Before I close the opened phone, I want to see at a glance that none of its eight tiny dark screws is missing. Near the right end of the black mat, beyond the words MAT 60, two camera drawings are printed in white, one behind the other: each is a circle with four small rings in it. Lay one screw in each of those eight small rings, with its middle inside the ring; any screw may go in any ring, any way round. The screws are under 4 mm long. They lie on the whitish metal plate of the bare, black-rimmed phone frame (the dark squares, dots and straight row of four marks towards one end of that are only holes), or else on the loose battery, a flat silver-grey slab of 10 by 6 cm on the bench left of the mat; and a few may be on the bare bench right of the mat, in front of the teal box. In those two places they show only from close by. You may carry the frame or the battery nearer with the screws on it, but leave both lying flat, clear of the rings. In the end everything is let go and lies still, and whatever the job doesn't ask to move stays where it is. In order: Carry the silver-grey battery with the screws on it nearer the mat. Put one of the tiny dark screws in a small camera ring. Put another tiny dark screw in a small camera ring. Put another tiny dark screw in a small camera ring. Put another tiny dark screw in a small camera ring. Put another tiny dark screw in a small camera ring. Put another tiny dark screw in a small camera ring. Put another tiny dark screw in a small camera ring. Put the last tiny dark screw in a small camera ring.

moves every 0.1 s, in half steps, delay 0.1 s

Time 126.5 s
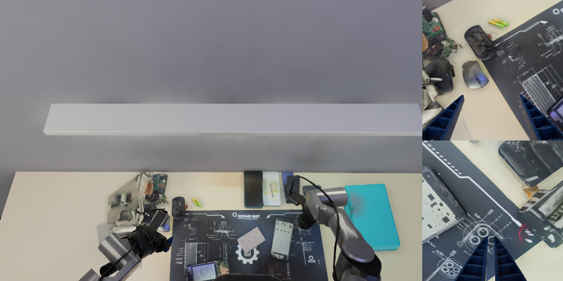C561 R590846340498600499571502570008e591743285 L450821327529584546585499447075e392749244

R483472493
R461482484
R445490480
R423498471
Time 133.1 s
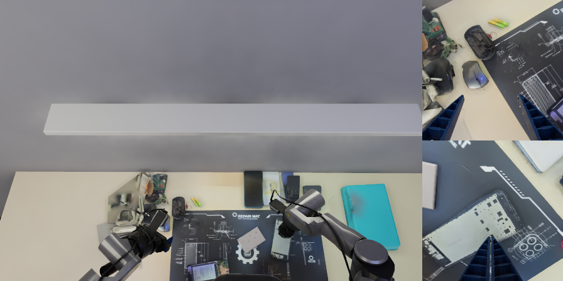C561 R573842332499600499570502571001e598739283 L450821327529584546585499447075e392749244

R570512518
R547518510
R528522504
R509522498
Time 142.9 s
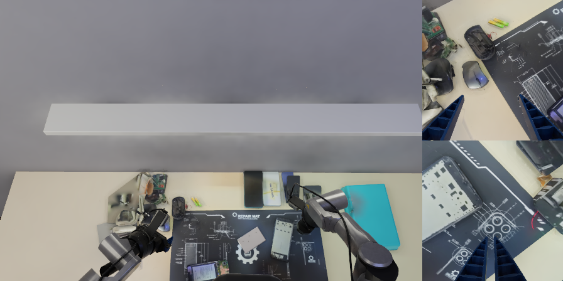C561 R588843334498600499572502569008e599739281 L450821327529584546585499447075e392749244

R423496486
R411496484
R397496482
R393496481
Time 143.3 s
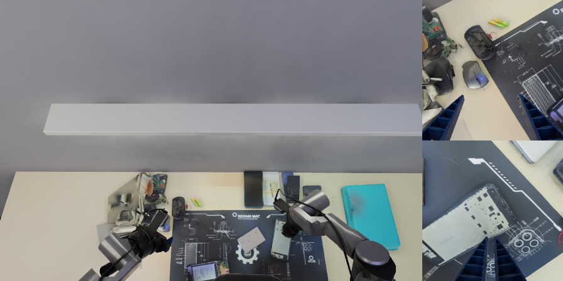C561 R572843331498600499573502569008e597739283 L450821327529584546585499447075e392749244

R391498480
R391498480
R397496482
R403496484
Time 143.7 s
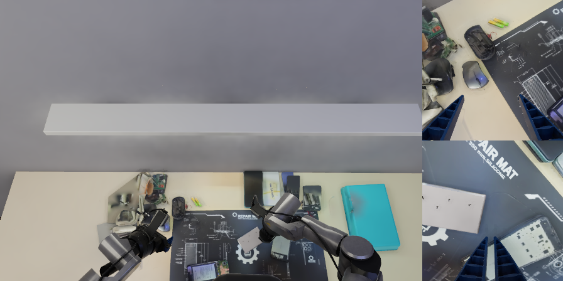C561 R550843327498600499572502569008e590742286 L450821327529584546585499447075e392749244

R419498486
R429500487
R452504492
R470506497
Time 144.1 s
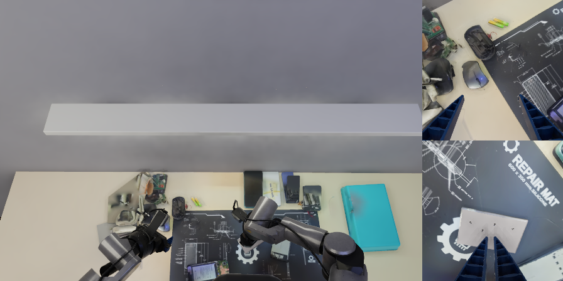C561 R534843323498600499572503570008e581744289 L450821327529584546585499447075e392749244

R489508501
R498510501
R501506502
hold
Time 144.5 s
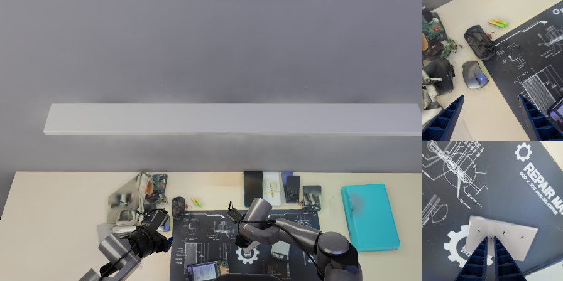C561 R531845323498600499572502570008e578745290 L450821327529584546585499447075e392749244

hold
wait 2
R502504501
R502508501
R501508498
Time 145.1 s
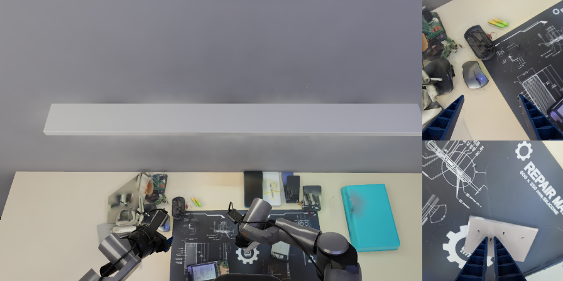C561 R531845323498600499571502570008e578746290 L450821327529584546585499447075e392749244

R499506496
R499504496500500500495
R501504496500500500495
R500504494
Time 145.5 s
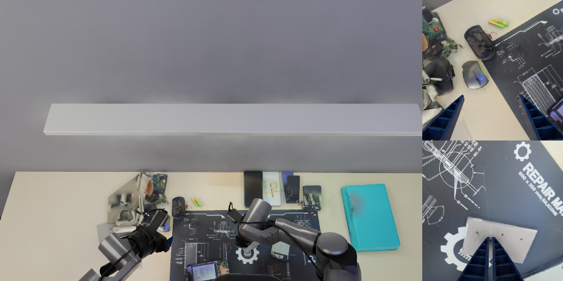C561 R531846324499600500571501570002e577746290 L450821327529584546585499447075e392749244

R498504493
R500504494
R500504494
R499496496
R499490496
R500480500
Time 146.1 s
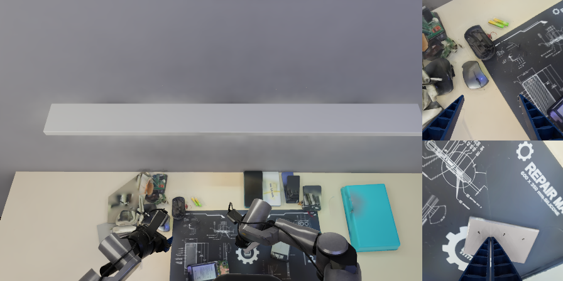C561 R531845323498600499571502570001e578746290 L450821327529584546585499447075e392749244

R501472504
R500478508
R500488508
R500494506
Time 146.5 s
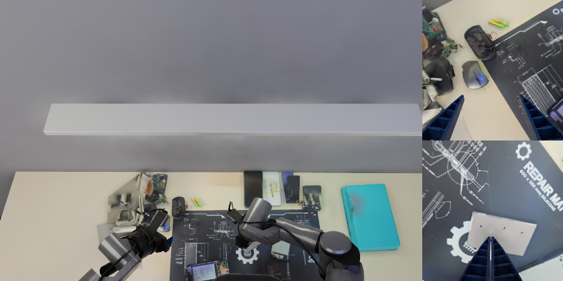C561 R531842322499600499571502570001e579744290 L450821327529584546585499447075e392749244

R500496506
R501496504
R501496504
R499496504
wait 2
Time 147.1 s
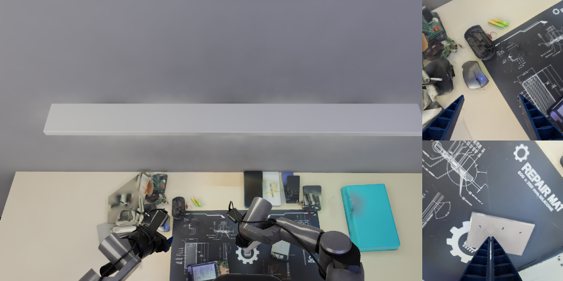C561 R531842323499600499571502570001e579744290 L450821327529584546585499447075e392749244

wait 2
R513500500
R525502499
R551504496
R569506491
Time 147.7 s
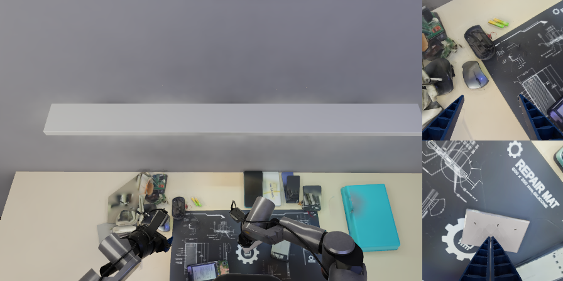C561 R535841323498600500571501570001e582743289 L450821327529584546585499447075e392749244

R593506490
R603504489
R612504487
R614502488
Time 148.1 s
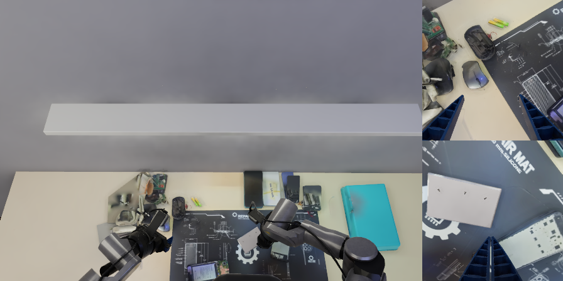C561 R553842322498600500571502571001e595740284 L450821327529584546585499447075e392749244

R614502488
R612502489
R597506489
R586510490
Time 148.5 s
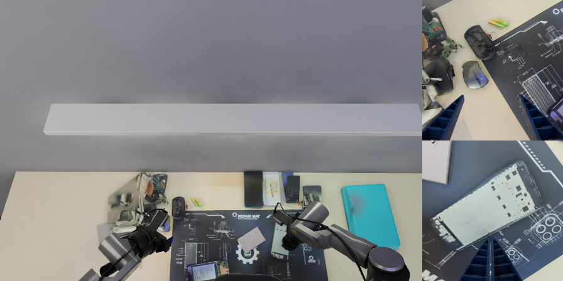C561 R575842320498600499571502571001e606736277 L450821327529584546585499447075e392749244

R561518491
R543524494
R518522495
R506518495
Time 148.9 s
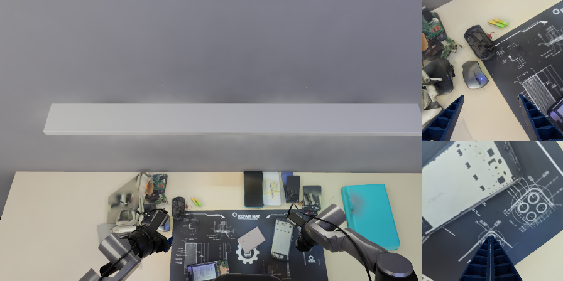C561 R586845320499600499571501570001e609735274 L450821327529584546585499447075e392749244

R499514496
R501510496
R501508496
R501506496
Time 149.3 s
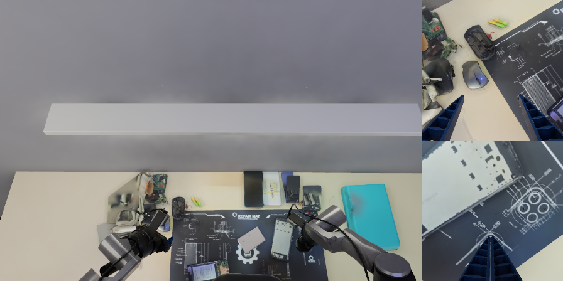C561 R586847320498600499572502570001e609737274 L450821327529584546585499447075e392749244

R502504494
R502504494
R502504494
R501502496
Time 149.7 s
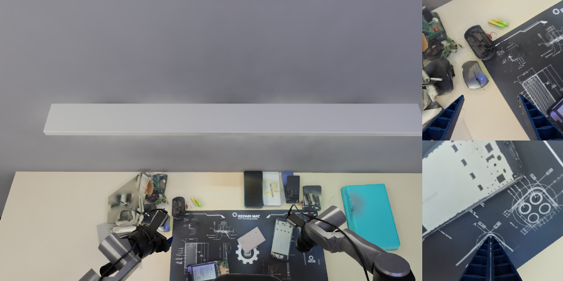C561 R586847319498600499571502570001e609737274 L450821327529584546585499447075e392749244

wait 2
R501502498498500499509
R501500498498500499509
R502492499501500498506
R504484501
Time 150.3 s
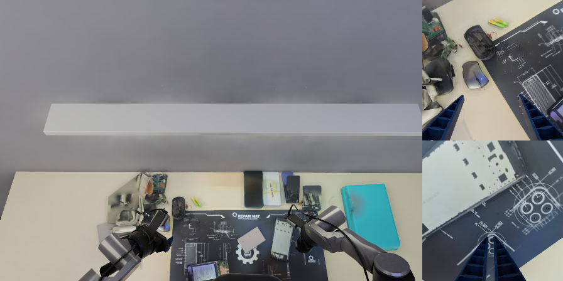C561 R586847319499600499571502570008e609737274 L450821327529584546585499447075e392749244

R490476505
R478472512
R455478520
R439488524
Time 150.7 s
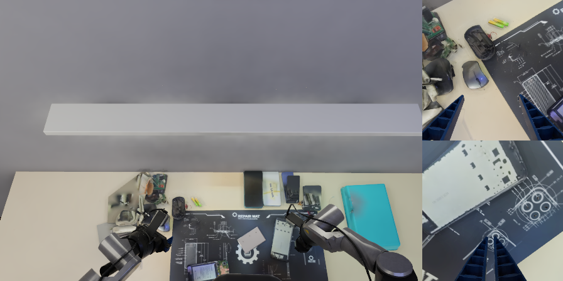C561 R584843319500600498572501570008e608735275 L450821327529584546585499447075e392749244

R415494527
R409496527
R401496531
R399496531
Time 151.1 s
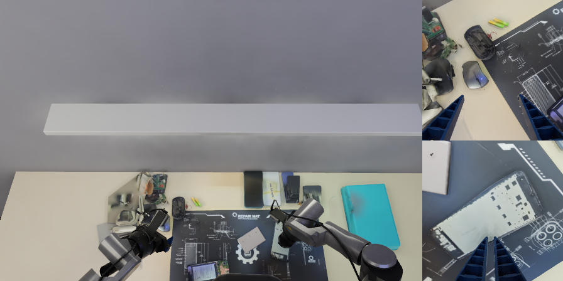C561 R568843323499600499572501570008e601738281 L450821327529584546585499447075e392749244

R401494531
R406494531
R417498528
R426500524
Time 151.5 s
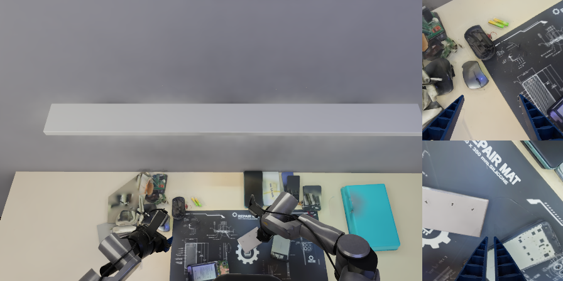C561 R549843328499600499572502570008e588742288 L450821327529584546585499447075e392749244

R449502516
R465502513
R485506508
R494510507
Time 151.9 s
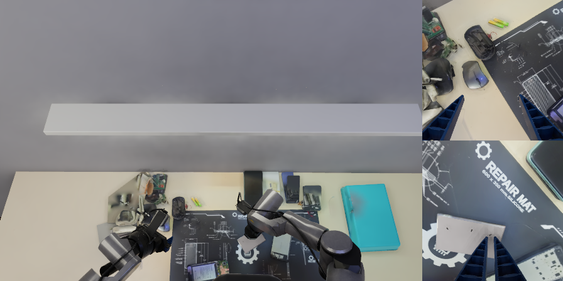C561 R540844331499600499571502570008e579744290 L450821327529584546585499447075e392749244

R499506504
hold
hold
hold
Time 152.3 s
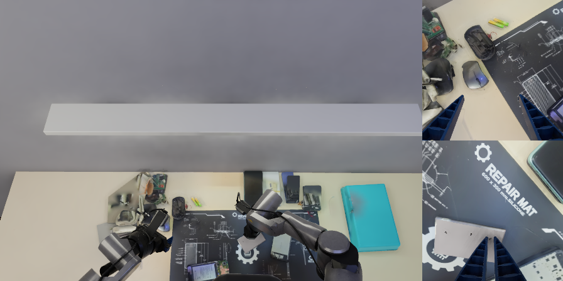C561 R539845331499600499571501570008e578744290 L450821327529584546585499447075e392749244

R498502501
R498506499
R499506498
R501504496
R501504498500500500495
R501504498499500502495
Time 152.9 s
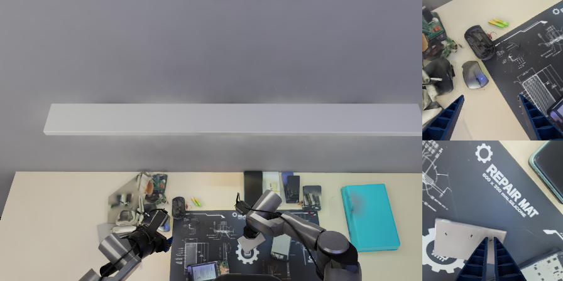C561 R539846331499600500571501570006e578745290 L450821327529584546585499447075e392749244

R499502496
R499502496
R499502496
R499502496
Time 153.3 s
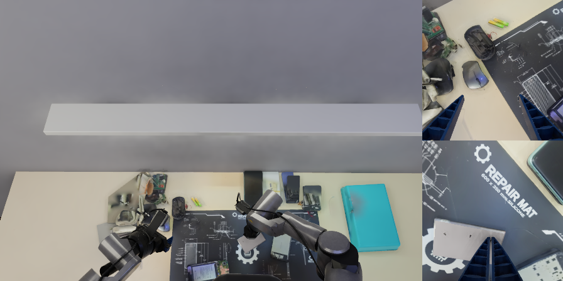C561 R539846332499600500571501570002e578744290 L450821327529584546585499447075e392749244

R499496498
R499488498
R499478502
R500470506
R499478510
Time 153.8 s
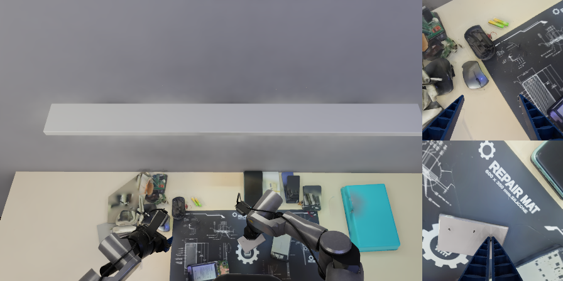C561 R539844330499600498571502570002e579744290 L450821327529584546585499447075e392749244

R500488508
R500494506
R500494506
R500494508
R500494508
R500496506
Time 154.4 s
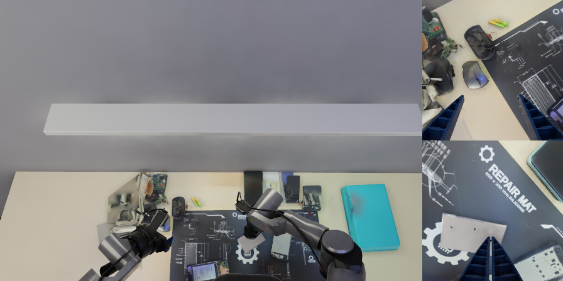C561 R539842331498600499571502570002e580743291 L450821327529584546585499447075e392749244

hold
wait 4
R511500497
R523502494
R546504486
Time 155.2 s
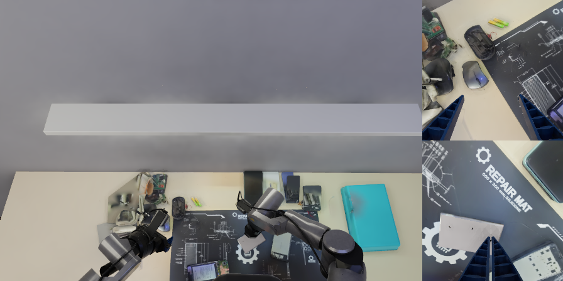C561 R540841331498600499571502570002e581742290 L450821327529584546585499447075e392749244

R564506479
R586506475
R593504473
R602504472
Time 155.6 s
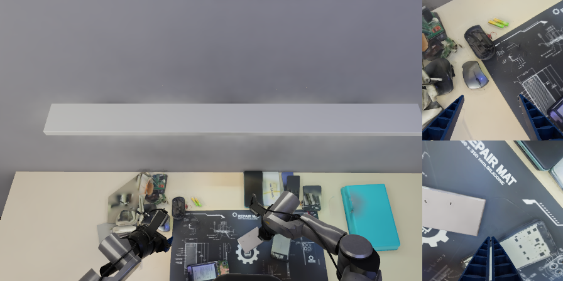C561 R554842328498600500571502570002e592740286 L450821327529584546585499447075e392749244

R605504470
R605504468
R599502469
R587506473
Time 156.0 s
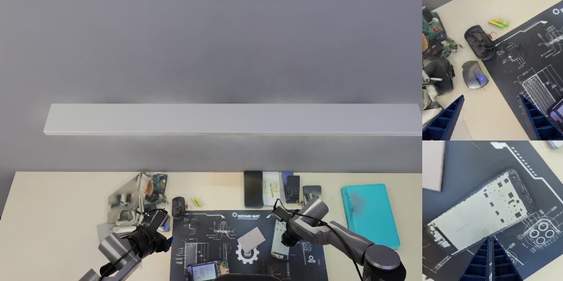C561 R575842323498600499571502570002e605736278 L450821327529584546585499447075e392749244

R576510476
R555518483
R539524487
R515522492
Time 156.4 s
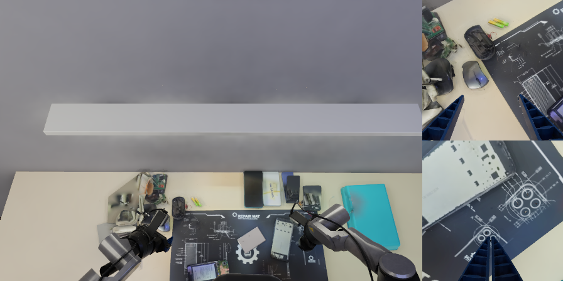C561 R589844320498600499571502570002e610735273 L450821327529584546585499447075e392749244

R504518495
R497512495
R500510494
R499508496
